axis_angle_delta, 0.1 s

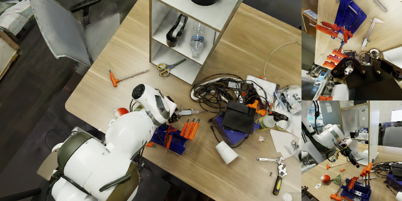R 524 -105 188, 21 -50 -84, 74 65 -20, 40. Camera 251 -115 1345, 22 13 -97, 54 -84 1

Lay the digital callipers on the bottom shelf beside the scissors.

position: 3.0 0.9 -5.8; rotation: 0.31 -0.89 -0.34 12.1; gripper: 4.0
